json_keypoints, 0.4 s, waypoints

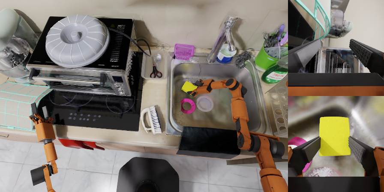R 702 -251 19, 31 40 -86, 86 -51 7, 61. L 426 581 264, 87 48 10, -15 6 99, 71. Camera 176 -14 1037, 40 7 -91, 9 -100 -4
{"right": {"points": [664.8, -299.0, 122.9, 666.9, -230.2, 16.6, 736.2, -271.4, 22.1]}, "left": {"points": [320.8, 524.2, 251.2, 418.8, 584.0, 308.5, 432.2, 578.8, 218.8]}}

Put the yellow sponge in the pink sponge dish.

{"right": {"points": [639.3, -271.3, 249.9, 690.0, -202.5, 158.5, 732.1, -258.5, 167.0]}, "left": {"points": [320.8, 524.1, 251.3, 418.7, 584.0, 309.3, 432.3, 578.7, 217.9]}}
